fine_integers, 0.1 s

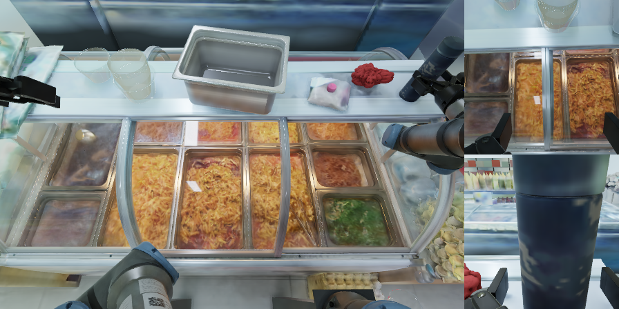R 694 -637 110, 99 0 -17, 0 -100 1, 87. L 376 365 323, 46 1 -89, -1 -100 -1, 87. Camera 72 3 665, 49 0 -87, 0 -100 0
69385,-63670,10979,23981,95,20264,8749,37639,36457,32258,-30416,263,-7455,8704

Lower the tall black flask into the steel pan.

70064,-63577,10869,24138,8,20183,4760,37640,36458,32260,-30416,263,-7455,8704
